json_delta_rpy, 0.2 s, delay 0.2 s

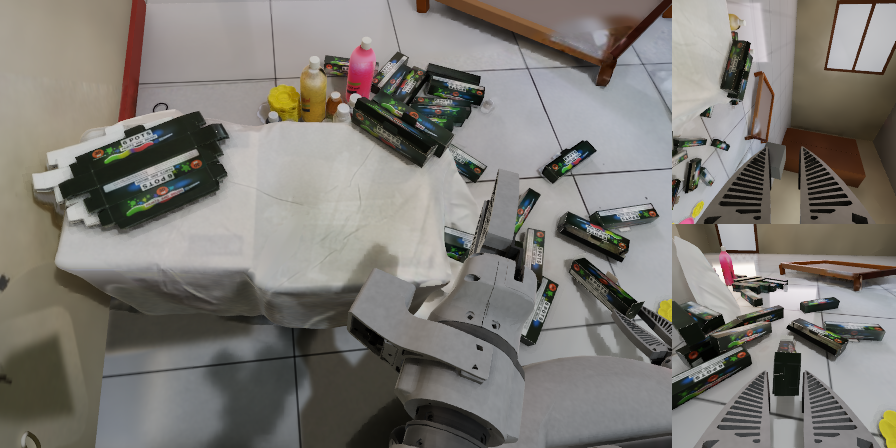R 428 -301 91, 84 14 -53, 17 -99 1, 44. L 499 176 549, 84 -50 -21, 25 1 97, 38. Camera 318 392 908, 42 -10 -90, -12 -99 6

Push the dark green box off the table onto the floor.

{"right": {"position": {"x": -6.4, "y": -0.8, "z": 11.5}, "rotation": {"roll": 0.0, "pitch": 0.1, "yaw": 0.1}, "grip": 0.54}, "left": {"grip": 0.33}}
